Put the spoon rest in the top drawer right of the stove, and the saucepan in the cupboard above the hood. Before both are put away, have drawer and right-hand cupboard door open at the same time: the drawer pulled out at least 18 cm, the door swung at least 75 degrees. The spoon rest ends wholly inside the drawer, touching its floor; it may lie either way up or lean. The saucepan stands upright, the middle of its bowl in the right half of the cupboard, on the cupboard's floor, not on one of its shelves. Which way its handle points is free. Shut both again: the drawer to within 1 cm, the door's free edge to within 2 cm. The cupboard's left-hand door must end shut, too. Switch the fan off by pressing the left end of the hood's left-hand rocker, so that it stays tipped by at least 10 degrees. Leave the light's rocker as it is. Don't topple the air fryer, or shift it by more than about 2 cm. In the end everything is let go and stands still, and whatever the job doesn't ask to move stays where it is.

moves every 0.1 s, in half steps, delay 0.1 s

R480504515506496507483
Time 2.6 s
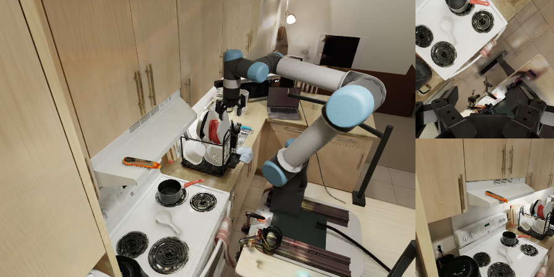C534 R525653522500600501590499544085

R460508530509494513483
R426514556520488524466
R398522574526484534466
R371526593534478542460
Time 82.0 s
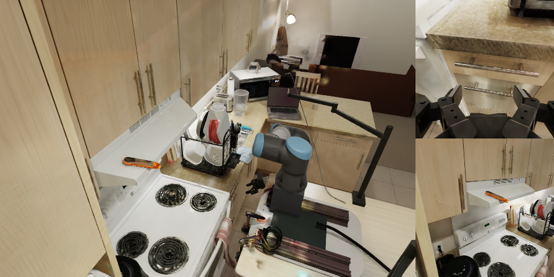C534 R574865624420557518522501598081

R513494506
R510494507
R506496505
R503498503
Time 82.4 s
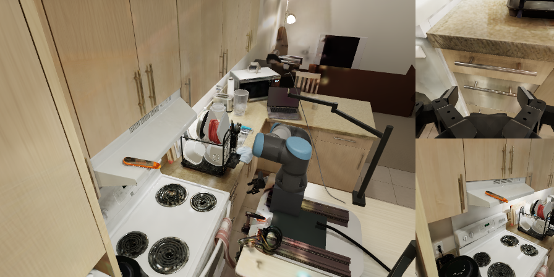C534 R575865624420558518522500598085

hold
hold
hold
hold
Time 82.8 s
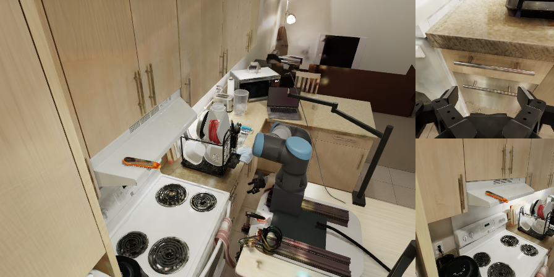C534 R575864625420558518522500598085

hold
hold
hold
hold
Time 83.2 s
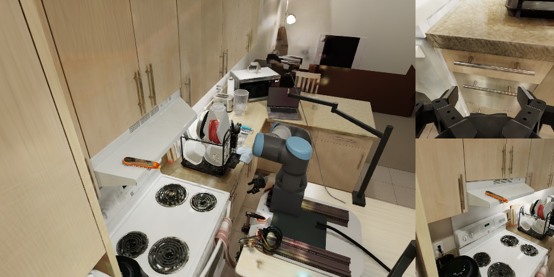C534 R575864625420558518522500598085

hold
hold
hold
hold
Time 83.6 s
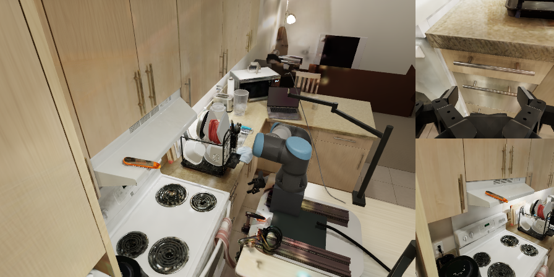C534 R575864625420558518522500598085

hold
hold
hold
hold
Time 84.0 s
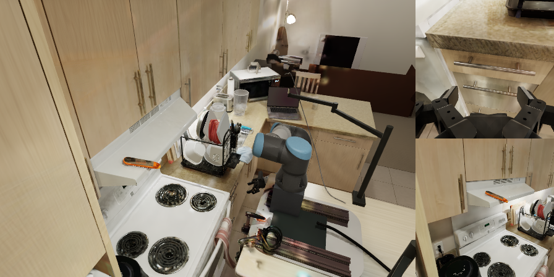C534 R575865625420558518522500598085

done
